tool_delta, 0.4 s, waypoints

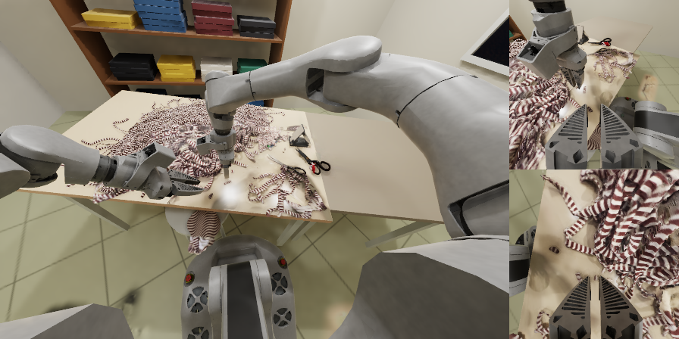R -79 570 430, 0 100 0, -18 0 98, 20. L -157 467 291, 54 77 35, 54 0 -84, 29. Base. Head -10 51. Camera 592, 7 77 63, 100 -9 0

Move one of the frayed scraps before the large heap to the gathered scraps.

R501503500499500500501 L500500500500500500501 E500499
